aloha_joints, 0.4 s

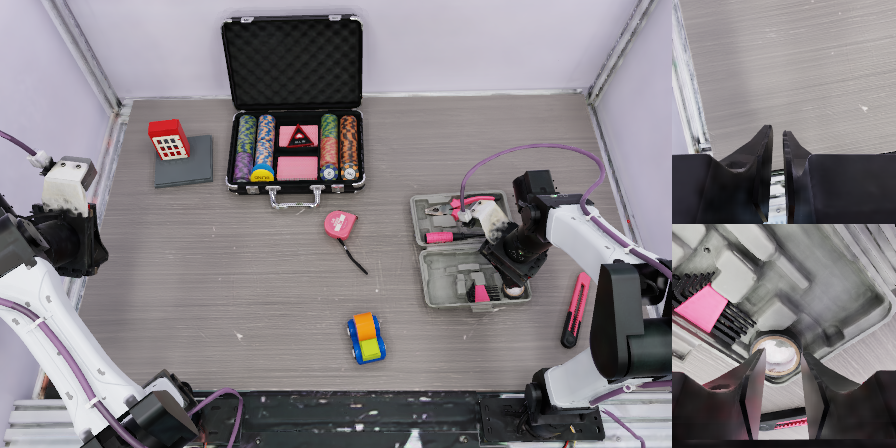R joints 2 88 51 -45 -9 -45, 253 -291 44, 13 16 -98, 75 -66 -1, 26. L joints 40 63 79 -77 30 41, 201 391 274, 65 -11 -75, -16 -99 0, 10. Camera -156 19 971, 49 2 -87, 0 -100 -2
[0.706, 1.094, 1.383, -1.343, 0.528, 0.723, 0.11, 0.039, 1.540, 0.893, -0.787, -0.150, -0.792, 0.28]

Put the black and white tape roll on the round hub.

[0.706, 1.094, 1.383, -1.343, 0.528, 0.723, 0.10, 0.040, 1.563, 0.846, -0.743, -0.146, -0.792, 0.28]
